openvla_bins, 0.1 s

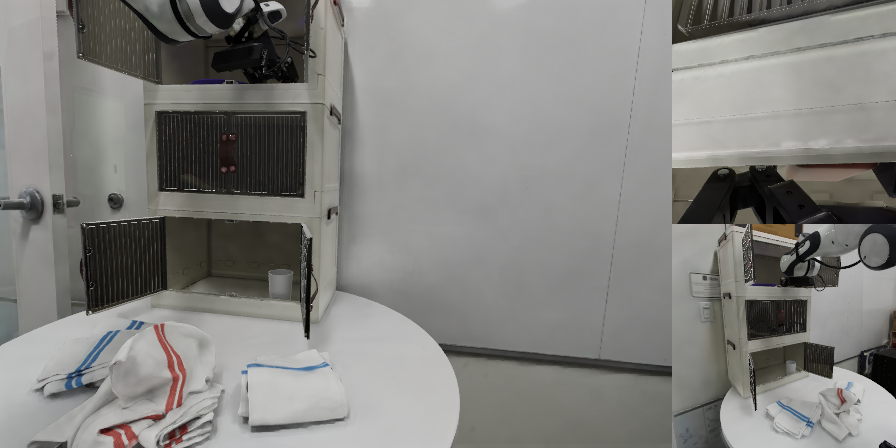R -136 -325 849, 33 55 77, -89 -8 44, 69. Camera 347, 3 -99 -12

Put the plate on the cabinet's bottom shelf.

125 120 121 130 128 127 199
